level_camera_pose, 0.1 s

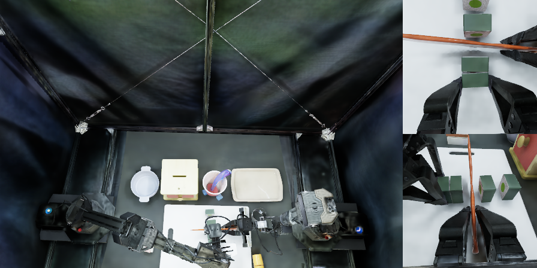R 108 1228 153, -91 40 -3, -5 -3 100, 5. L 64 1232 97, -7 90 43, 99 0 16, 36. Camera 1254, 1 90 43, 100 -1 0
R527807288409540497495497600005 L516808274493590543599500516036

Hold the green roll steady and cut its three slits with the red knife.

R527807289408540497495497600000 L516808274493590543599500516022
